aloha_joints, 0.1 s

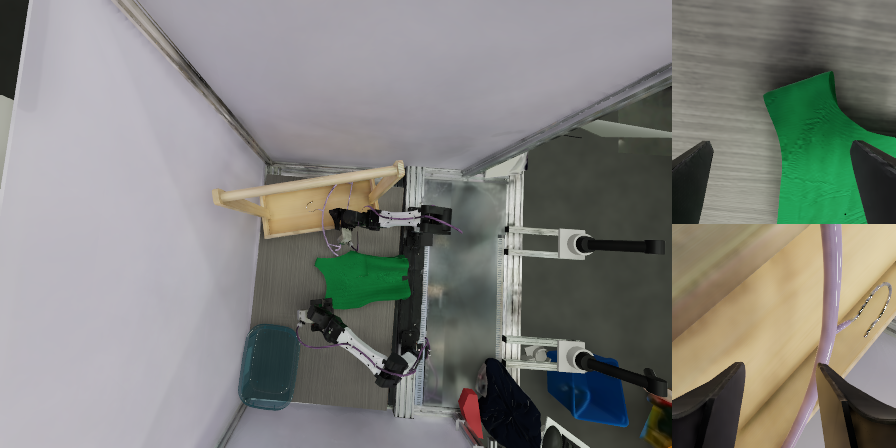R joints -2 90 42 4 -4 -88, 403 -339 74, 72 5 -69, 70 -5 72, 46. L joints -26 124 99 -48 -13 -31, 419 122 53, 35 7 -93, 12 -99 -3, 81. Camera 388 -219 1258, 0 -6 -100, -100 -7 0
[-0.450, 2.158, 1.732, -0.843, -0.223, -0.537, 0.90, -0.027, 1.569, 0.727, 0.077, -0.066, -1.542, 0.51]

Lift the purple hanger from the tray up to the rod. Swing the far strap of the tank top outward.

[-0.446, 2.187, 1.732, -0.779, -0.222, -0.541, 0.90, -0.035, 1.658, 0.798, 0.171, -0.121, -1.559, 0.50]
